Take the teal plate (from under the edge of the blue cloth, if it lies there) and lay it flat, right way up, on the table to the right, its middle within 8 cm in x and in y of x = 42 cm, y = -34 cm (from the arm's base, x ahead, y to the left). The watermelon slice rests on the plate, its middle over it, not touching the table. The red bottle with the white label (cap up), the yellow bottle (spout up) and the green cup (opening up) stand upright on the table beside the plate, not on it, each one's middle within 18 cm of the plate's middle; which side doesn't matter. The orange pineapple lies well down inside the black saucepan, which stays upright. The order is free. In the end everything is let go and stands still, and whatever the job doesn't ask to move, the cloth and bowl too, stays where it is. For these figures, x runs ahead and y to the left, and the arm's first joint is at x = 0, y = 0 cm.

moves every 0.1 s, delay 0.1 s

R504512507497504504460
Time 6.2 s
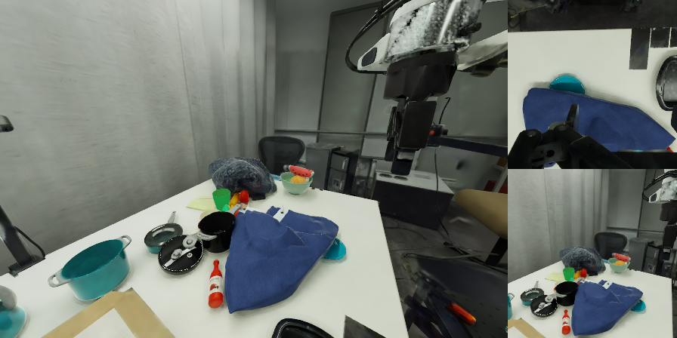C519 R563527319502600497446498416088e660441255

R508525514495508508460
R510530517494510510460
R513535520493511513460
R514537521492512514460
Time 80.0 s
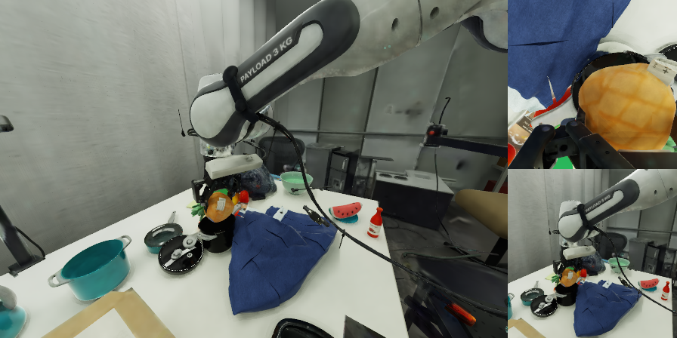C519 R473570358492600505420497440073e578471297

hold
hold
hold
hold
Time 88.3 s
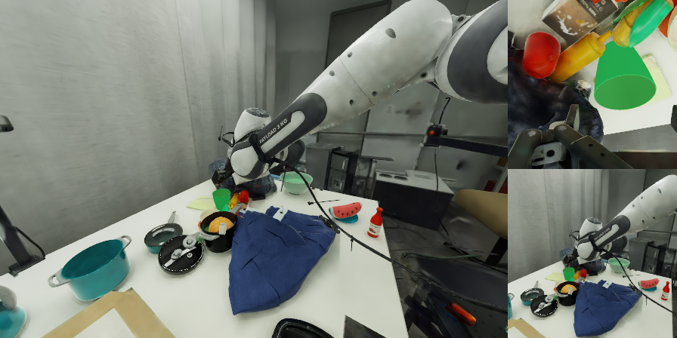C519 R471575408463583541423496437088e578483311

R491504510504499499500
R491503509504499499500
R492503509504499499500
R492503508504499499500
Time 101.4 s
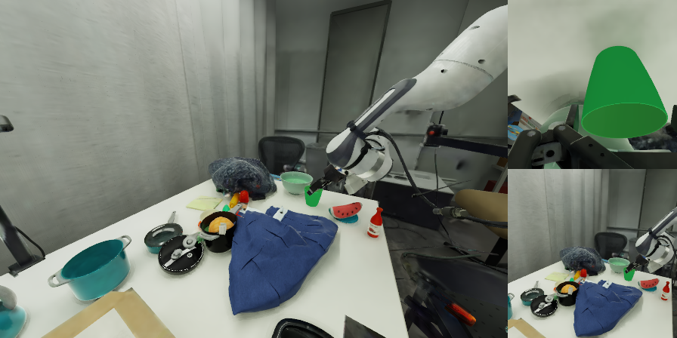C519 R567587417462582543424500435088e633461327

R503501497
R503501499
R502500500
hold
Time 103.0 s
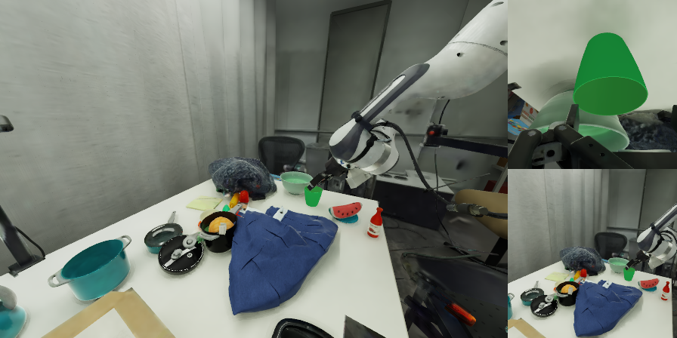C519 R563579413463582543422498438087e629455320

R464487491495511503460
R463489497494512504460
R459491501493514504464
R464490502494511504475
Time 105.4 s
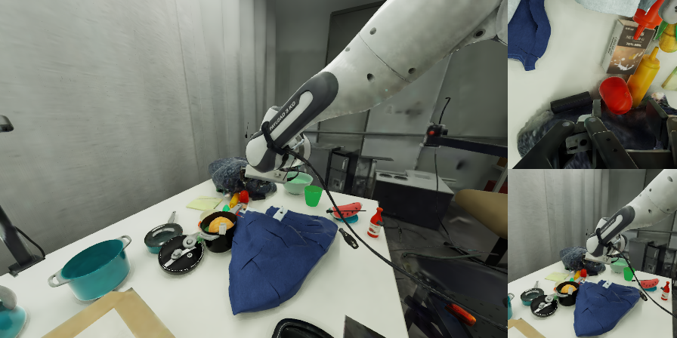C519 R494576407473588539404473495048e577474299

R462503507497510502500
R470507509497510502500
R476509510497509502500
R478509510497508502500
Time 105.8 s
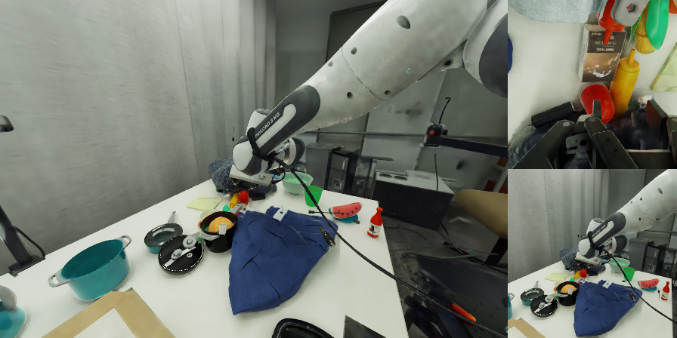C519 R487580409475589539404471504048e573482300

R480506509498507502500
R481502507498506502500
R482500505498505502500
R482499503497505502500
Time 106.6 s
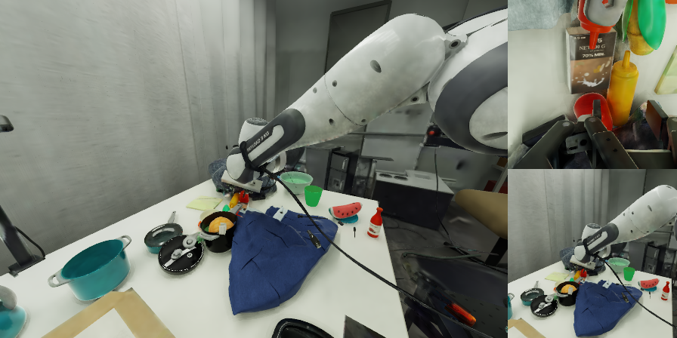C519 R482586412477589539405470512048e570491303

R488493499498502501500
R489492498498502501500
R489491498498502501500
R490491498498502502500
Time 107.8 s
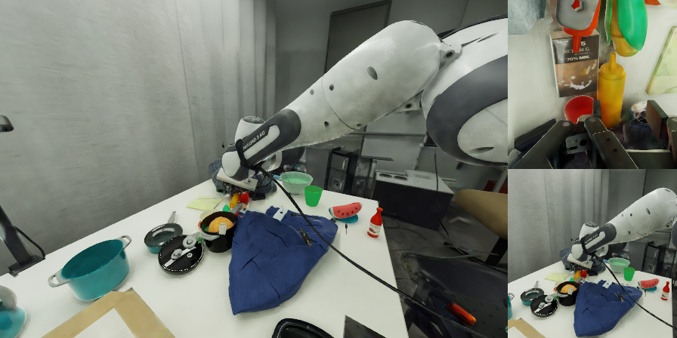C519 R479585412476590537406469514048e569493304

hold
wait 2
R499502500500500500495
R499504501500500500495
R498507502
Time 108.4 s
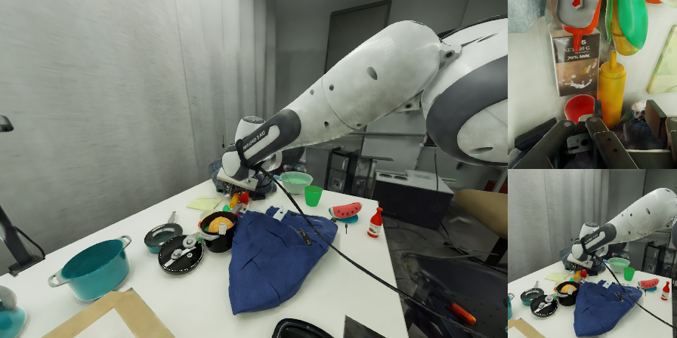C519 R480585412476590537406469514042e569493304

R498509503
R497510504
R496511505
R495511506
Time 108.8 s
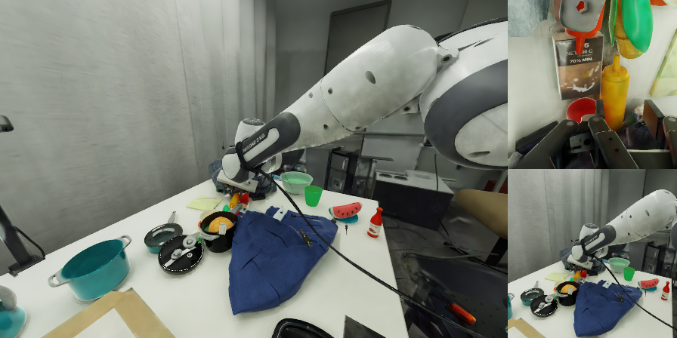C519 R480587412477590537406470514042e569494304

R495510507
R495510508
R495510508
R494510507
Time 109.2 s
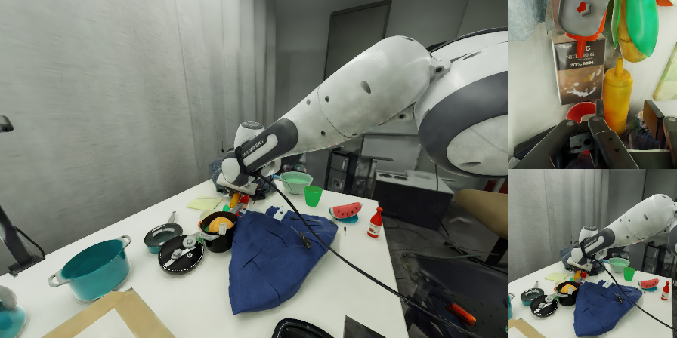C519 R479590413477590538406470514042e569497305

R494510507
R493510506
R493510507
R492510507
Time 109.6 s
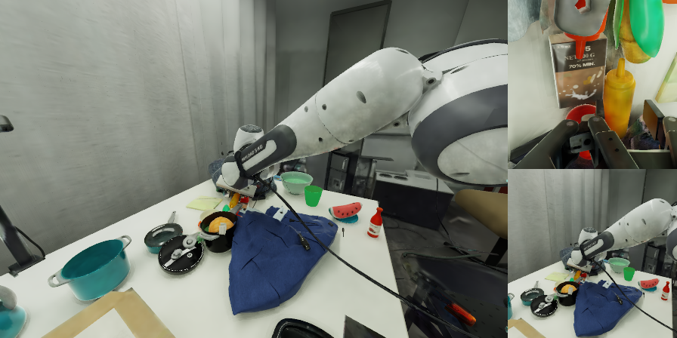C519 R479592414477590538406470514042e568500306

R491508506
R489506506
R489506505
R489506505
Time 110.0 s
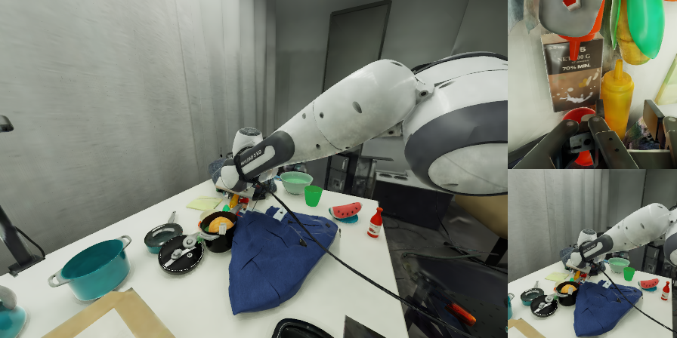C519 R476593415477589539406470514042e568503307

R491508505
R493510505
R495509504
R496510504
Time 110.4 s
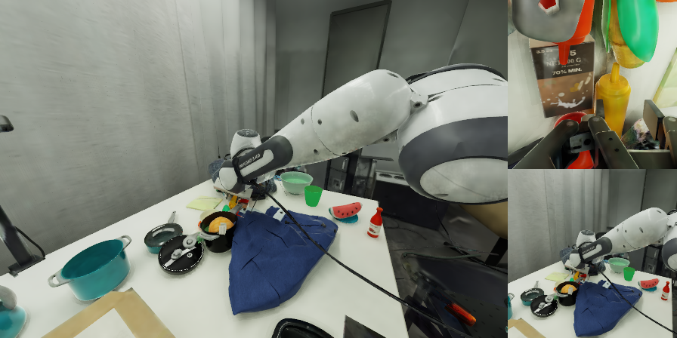C519 R475595416477589539406470514042e568506308

R496511504
R497509503
R497509503
R497510503
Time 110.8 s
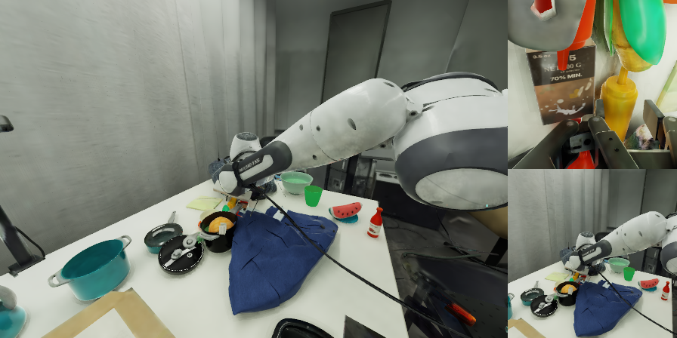C519 R475597416477589539406469514042e568509309

R497510503
R498508503
R499506503
R499504502
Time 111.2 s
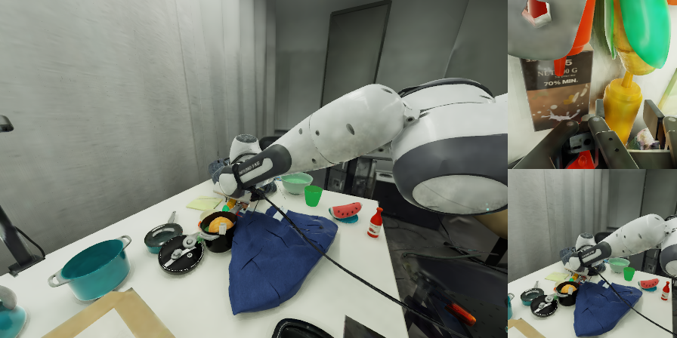C519 R474599416477589539406470514042e568510310

R498502502
R498502502
R499501502
R500501502
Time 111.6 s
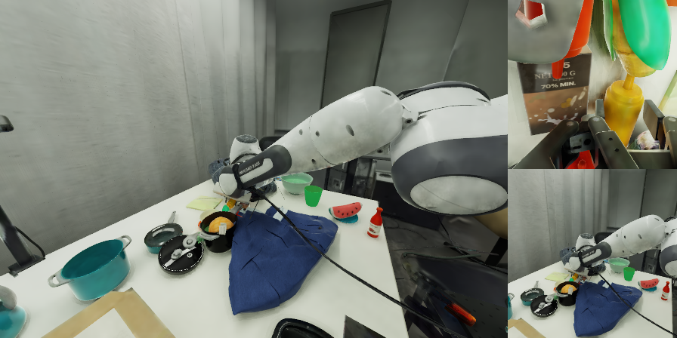C519 R474599416476590537406469514042e569511310

hold
hold
hold
hold
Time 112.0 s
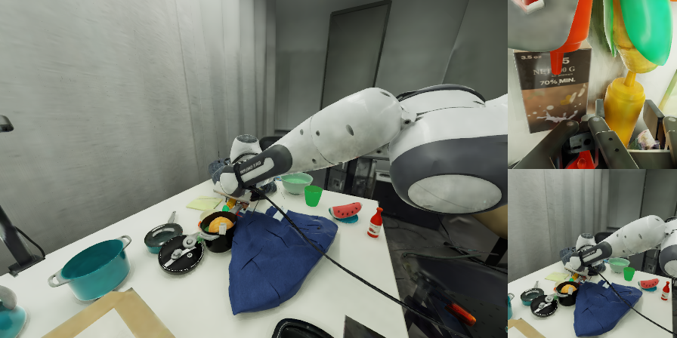C519 R474599417476590537406469514042e569511311

hold
hold
hold
R502500500501500499460
R504500499501500499460
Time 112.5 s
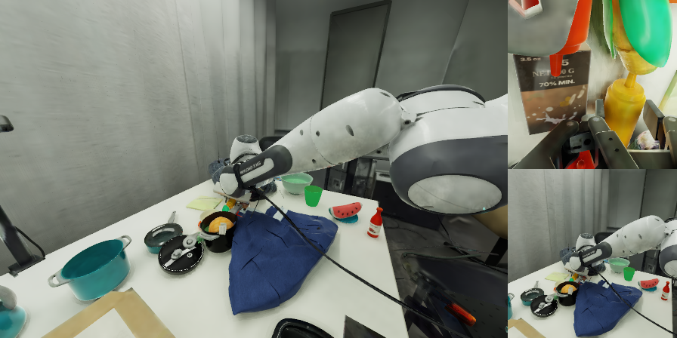C519 R474599417476590537406469514034e569511311

R504500499501500499461
R504500499501500500471
R507497499501500500471
R510495498501500500471
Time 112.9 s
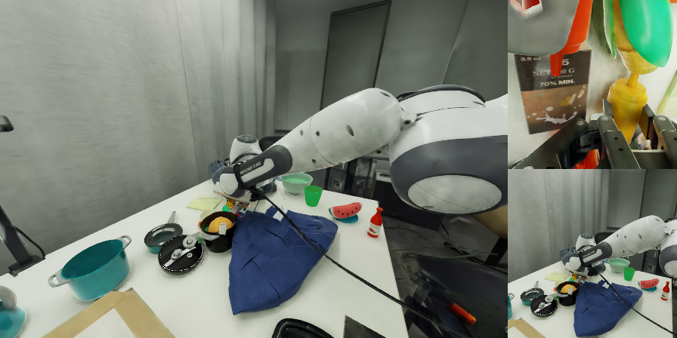C519 R474599417476590538406469514029e569511311

R510490494494500501490
R510485491486500503490
R509477485480500505490
R506469481477499507490
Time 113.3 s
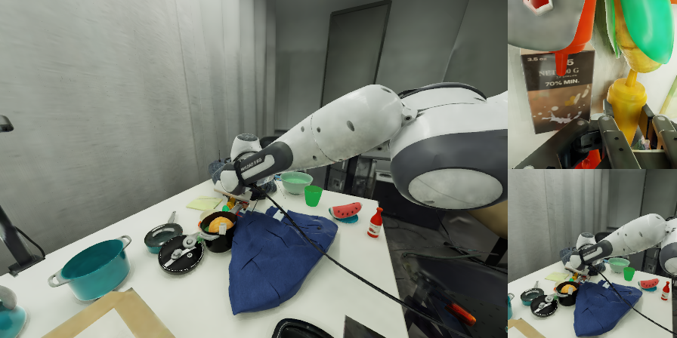C519 R476598416476592531406470518028e570508313

R502460474478499508490
R499456467480498509490
R498467470486498507490
R499481475491497505490
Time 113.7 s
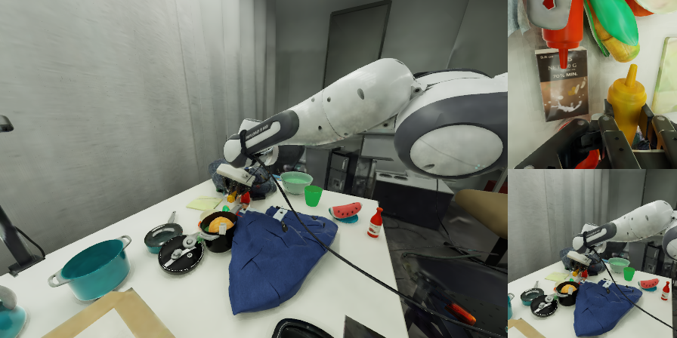C519 R476587411470594514409467525027e574502316

R502493481494497502490
R504501486496498502490
R504502490497498501490
R504500491497498502490
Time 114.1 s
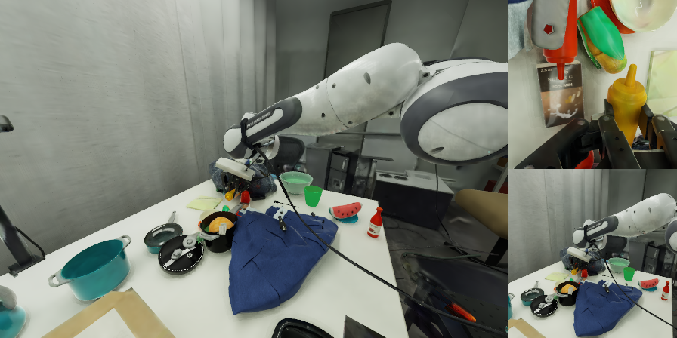C519 R475586408469594511409467526027e575498316

R504498493
R504499495
R504500497
R503501499
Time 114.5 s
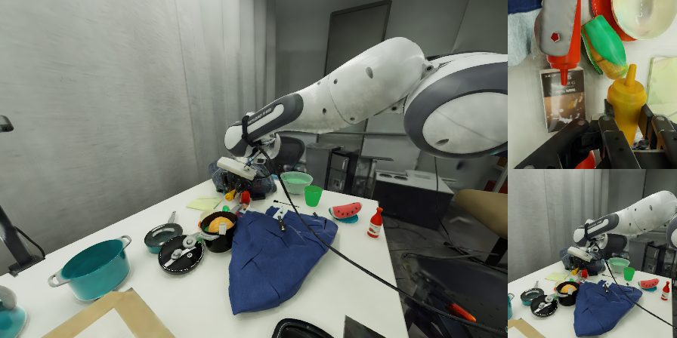C519 R476585406467594508409466525027e575496315

R501502500
R500502502
R498501502
R498501502
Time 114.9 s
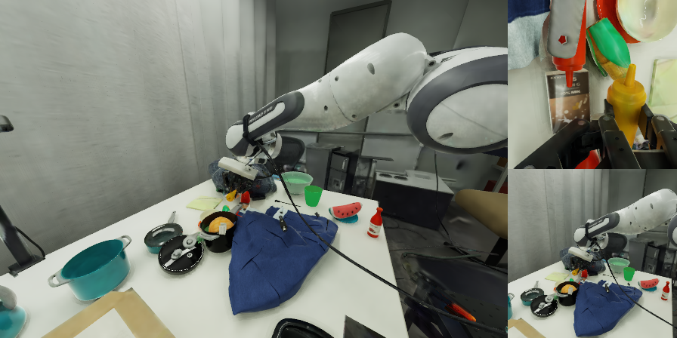C519 R477585406467594508409466525027e575495315

R498500502
R498501502
R499501502
R499501502
R499501501
R499501501
R499501501
R499501501
R499501501
R499501501
R499501502
R513483495495495496490
R527465488490489493490
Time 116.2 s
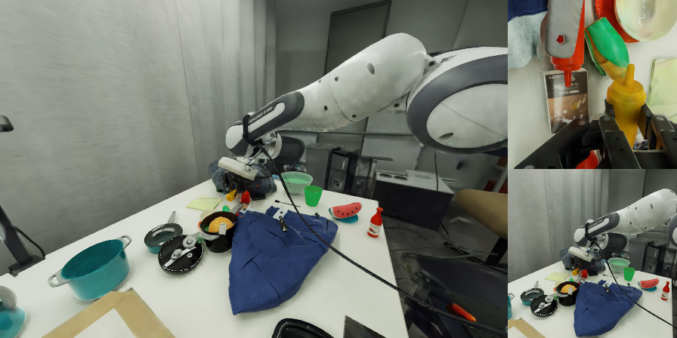C519 R476585406467594507409466525026e576494315

R543451481485484490490
R555442479483482489490
R557447478483483490490
R554458476484484490490
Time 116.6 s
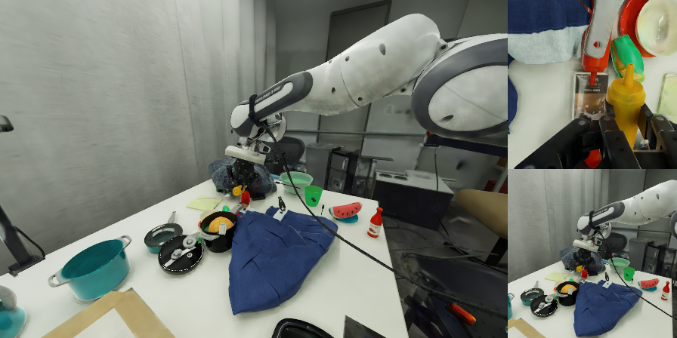C519 R490571400477597487403479513026e580488318

R548471475486485491490
R547481475487486491490
R547486474487486492490
R549487475487487492490
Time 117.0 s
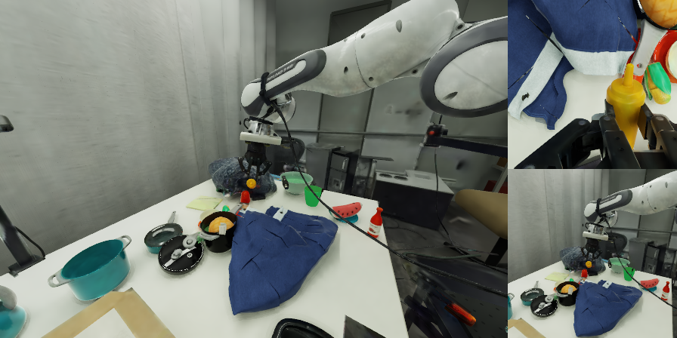C519 R501566395486596474401487503026e584485320

R552488475487487492490
R553489474487487492490
R554490473487487492490
R543491477490490494490
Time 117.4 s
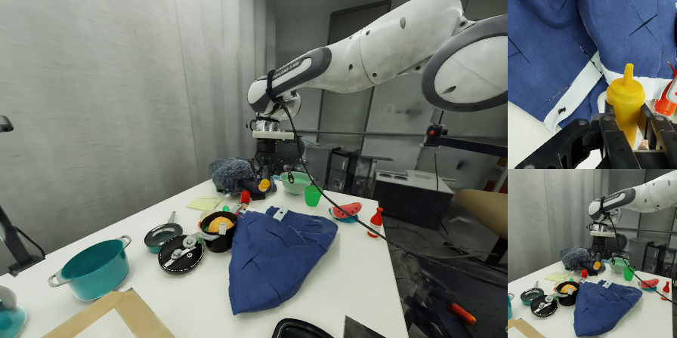C519 R515565389498592460401494491026e587483321

R544492476490490494490
R547491474489490493490
R552491471488489492490
R544491476490491494490
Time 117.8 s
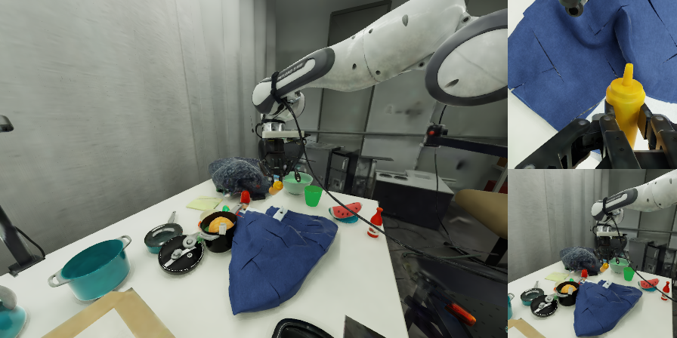C519 R525565384507588453402498482026e588481322

R545490476490491494490
R548490474489490493490
R552489471488489492490
R543489476490491494490
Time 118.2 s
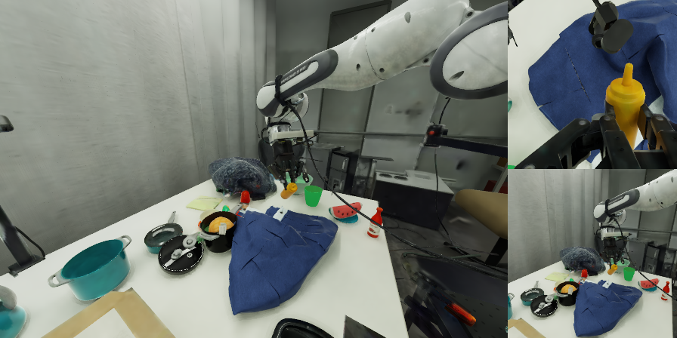C519 R536565379516583447404502473026e590479322

R544489476490491494490
R547489474489490494490
R553489472488489493490
R544489476490491494490
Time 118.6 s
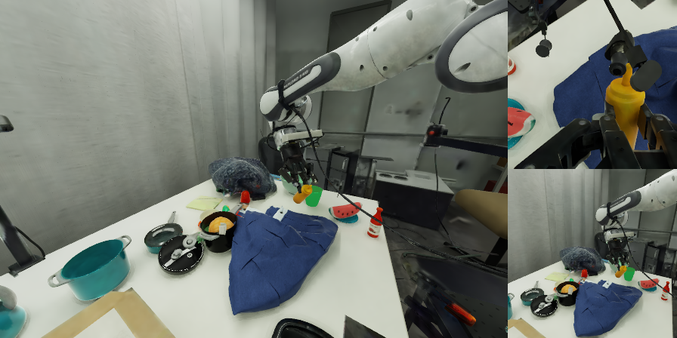C519 R549565373527576441407504463026e591477321

R545488476490491494490
R547487475489490493490
R552487472488489493490
R543488476490491494490
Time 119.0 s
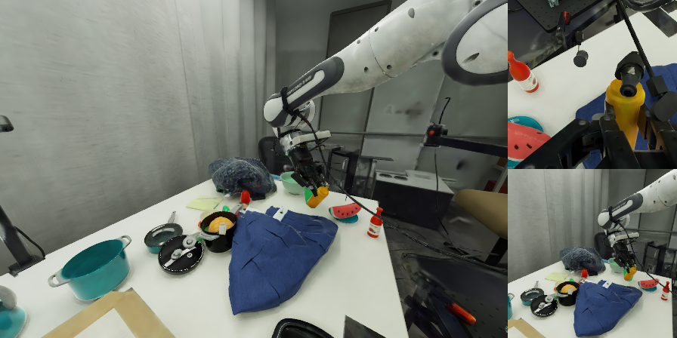C519 R559565369536569437411505454026e592475320

R543490476490491494490
R546492475490490493490
R551493473488489493490
R541492477491491494490
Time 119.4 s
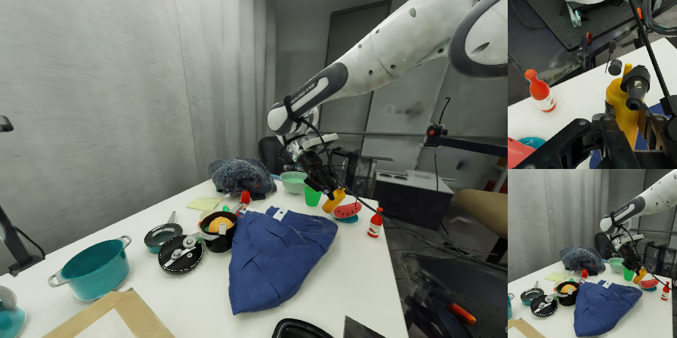C519 R570566364546561435416505446025e592474319

R541497477490491494490
R542500477490490493490
R546504475489488492490
R538502479491490494490
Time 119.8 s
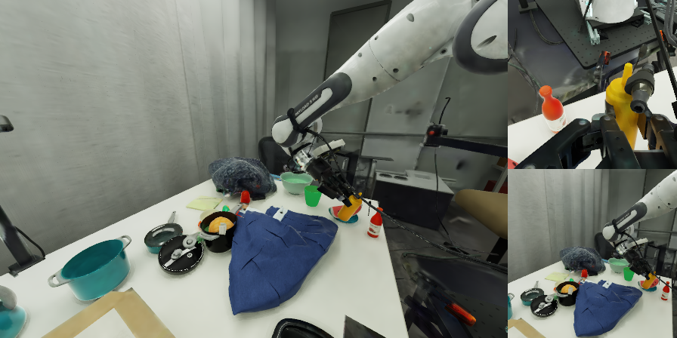C519 R580569359555551434422504438025e592473319

R533510481491490494490
R530517485491489493490
R529523488490488493490
R523520492492490494490
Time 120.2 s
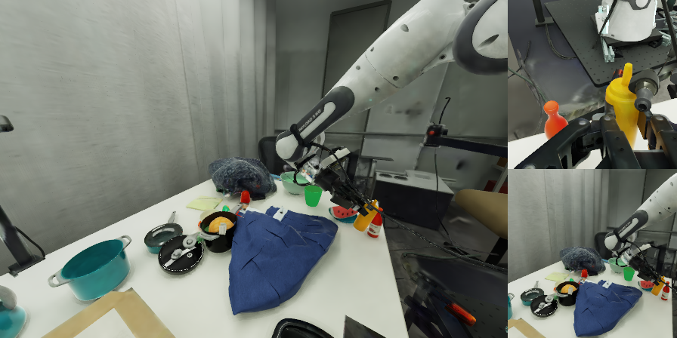C519 R588573354563542435428501431025e591475319

R516520496495492495490
R510518500497494496490
R507515502498495497490
R505512503498495498490
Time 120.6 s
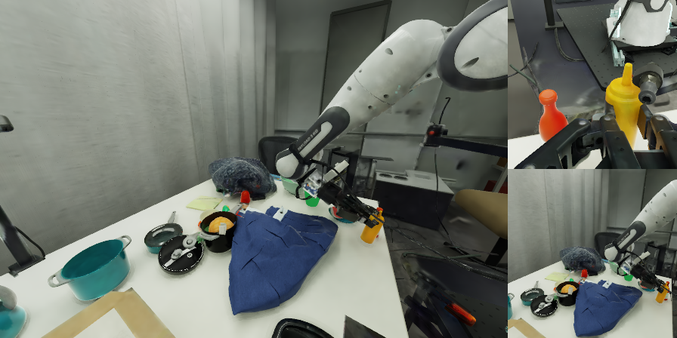C519 R592581352568536436431500427025e589479321

R504510504499496498490
R503508505499496498490
R502506506500497498490
R502506506500497498490
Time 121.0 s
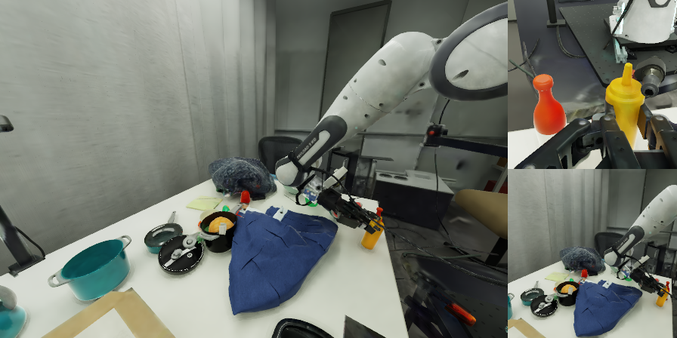C519 R592585351569535436432499426025e588481321

R502504506500497498490
R502504506
R503506506
R503506506
R503506506
R503506506
R503506505
R503506505500498499537
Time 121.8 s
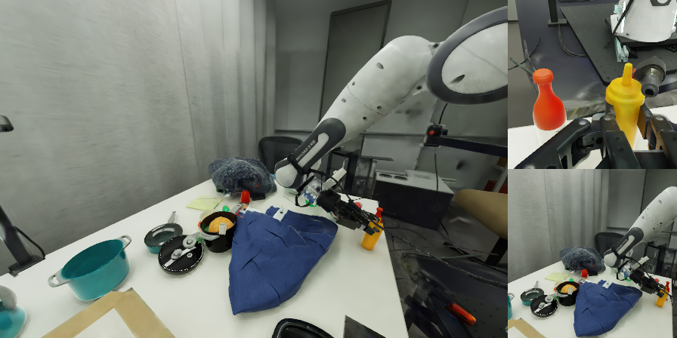C519 R592585352569535437433499426025e587483322

R503506505500498499537
R503506505500498499537
R503503505500498498528
R502500505500499498518
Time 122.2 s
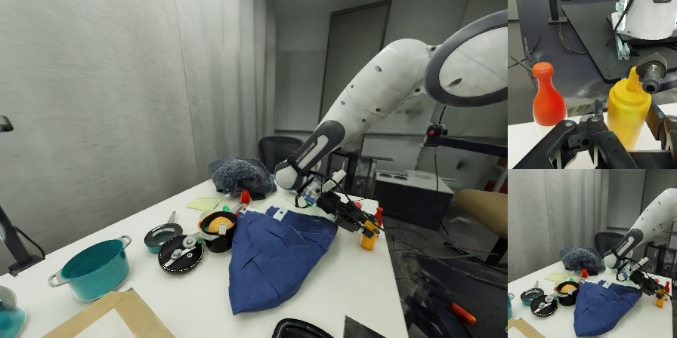C519 R592588352570534438434500425058e587484322

R501497504500499499508
R500495502
R500494500
R501495499
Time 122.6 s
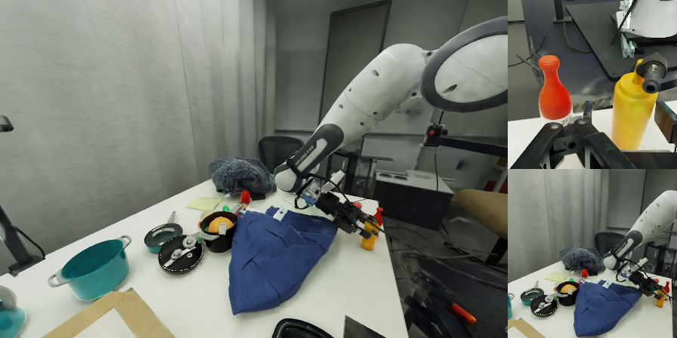C519 R592588353571534439435500424062e586485322

R501495498
R501496498
R500497498
R500498498
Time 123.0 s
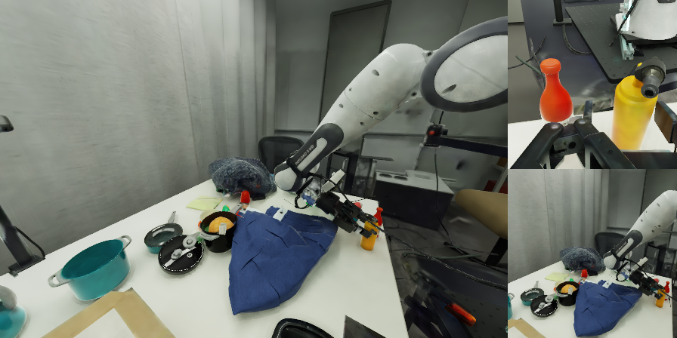C519 R593587353571534438434500425062e587485323

R500498499
hold
hold
hold
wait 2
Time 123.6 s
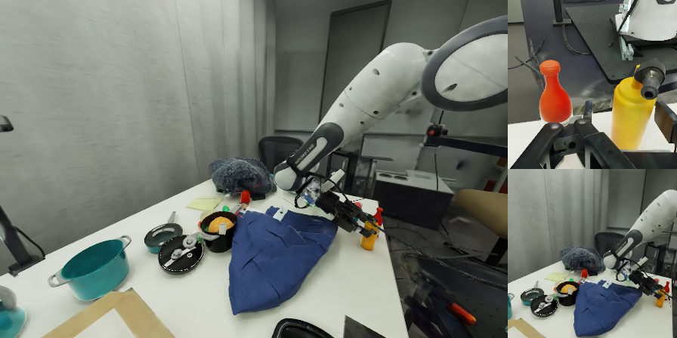C519 R592587353571534438434500425062e587485322

hold
R501501498
R501501498
R487490507
R473479517
R469462520501500500526
R469453521501500501526
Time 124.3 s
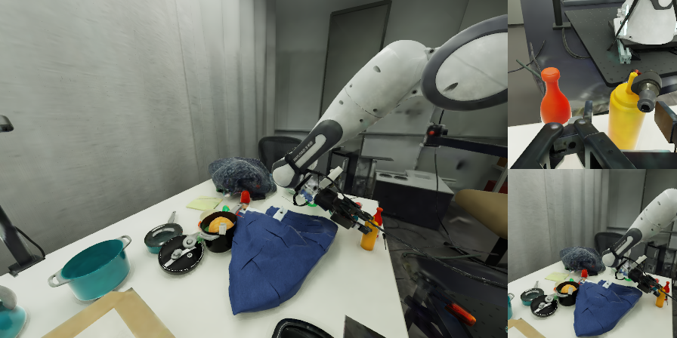C519 R587579356571533438434500425071e587484322

R479447516501500501522
R488442510500500500512
R494459506
R496478504
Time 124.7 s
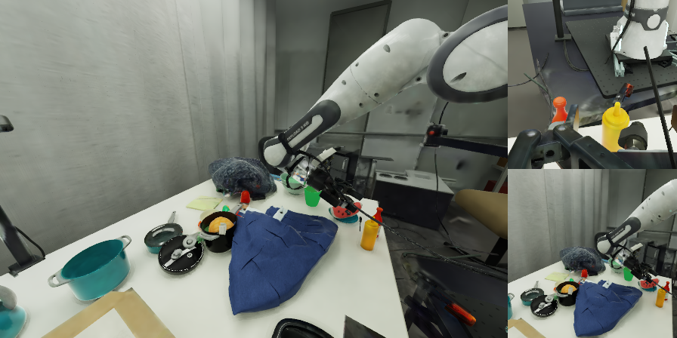C519 R584563358570534438434500425088e588481321

R498494503
R499503503
R499505502
R499505502
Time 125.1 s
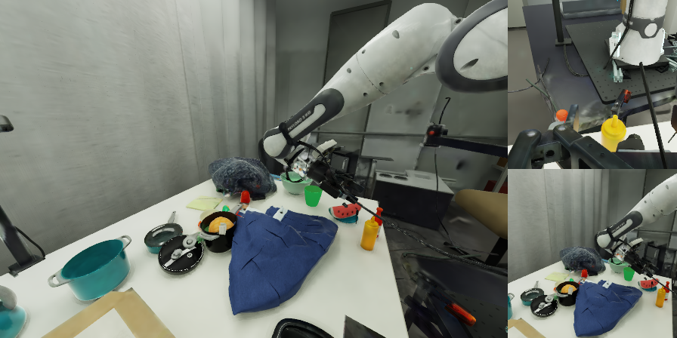C519 R583561358570534438433500425088e589479321

R499505502
R499504502
R498502503
R498501503
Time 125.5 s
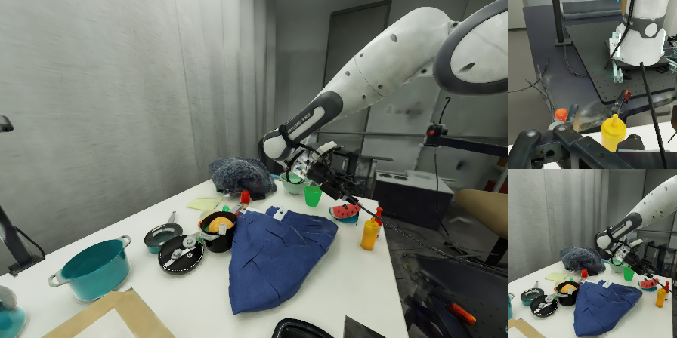C519 R584563358571533437434500425088e588480321

R498499503
R499498502
hold
hold
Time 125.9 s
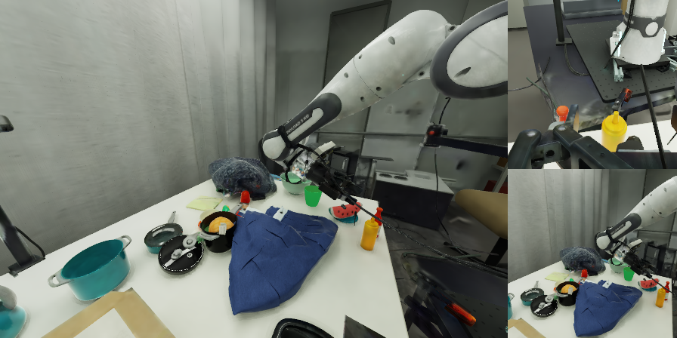C519 R583562359571534438434500425088e588481321

hold
hold
hold
hold
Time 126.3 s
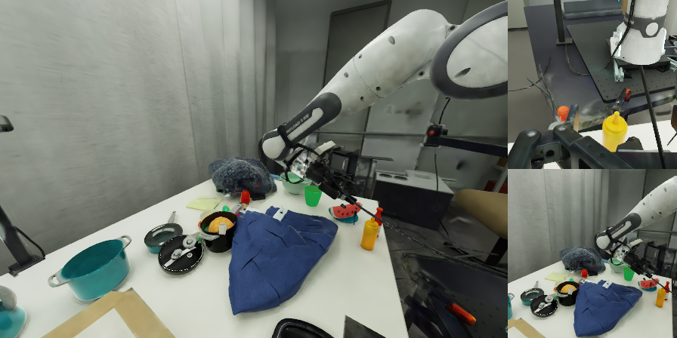C519 R583562359571534438434500425088e588481321

hold
hold
hold
hold
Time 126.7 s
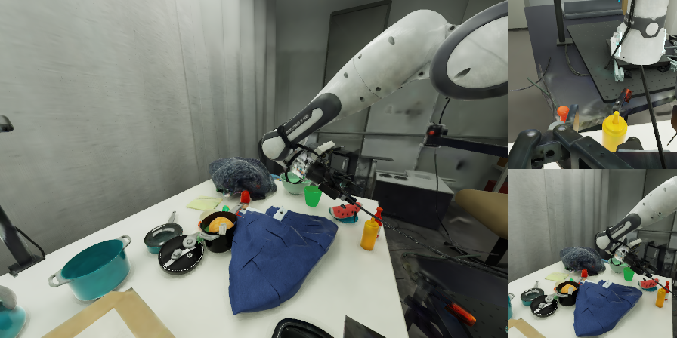C519 R583562359571533438434500425088e588481321

hold
hold
hold
hold
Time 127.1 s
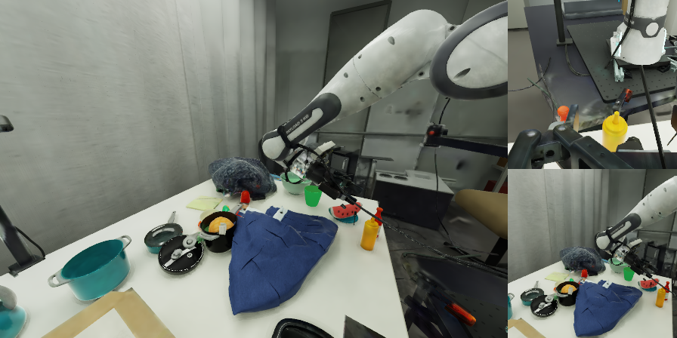C519 R583562359571533438434500425088e588481321

hold
hold
hold
hold
